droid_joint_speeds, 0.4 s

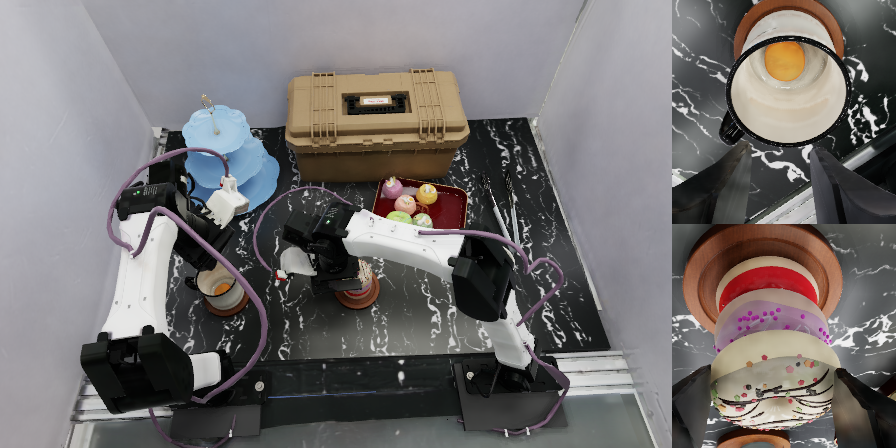R joints 63 120 103 -70 4 -34, 216 26 95, 9 2 -100, 99 10 10, 60. L joints 7 75 72 -76 14 50, 225 312 185, 23 -21 -95, -70 -71 -1, 32. Camera -163 50 934, 52 0 -86, -4 -100 -2

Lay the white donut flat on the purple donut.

[0.00, 0.00, 0.00, 0.00, 0.00, 0.00, 0.49, 0.00, 0.00, 0.00, 0.00, 0.00, 0.00, 0.66]
